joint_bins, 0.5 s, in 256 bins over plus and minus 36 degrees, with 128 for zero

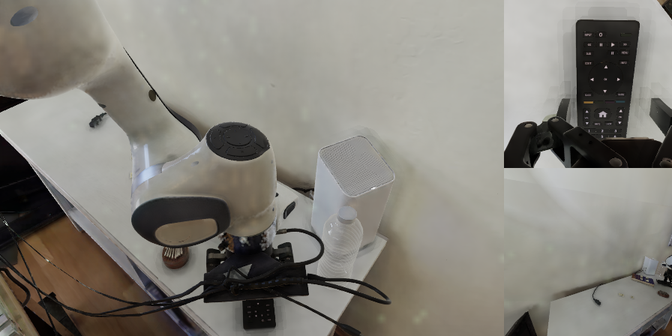R joints -57 49 7 -116 -18 165 -79, 378 -408 25, 2 2 -100, -70 71 0, 83. Camera 181 -616 595, 52 50 -70, 66 -75 -5

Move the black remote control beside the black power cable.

128 128 128 128 128 128 128 255
